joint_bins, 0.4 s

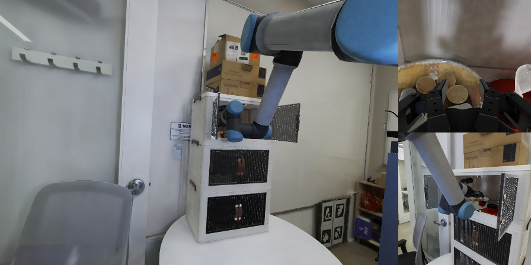R joints -190 -26 85 -220 -93 -9, 856 -24 644, 92 -21 -33, -16 -97 17, 48. Camera -68 461 628, 94 -35 -3, -35 -94 6

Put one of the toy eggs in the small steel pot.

129 131 115 151 124 122 144
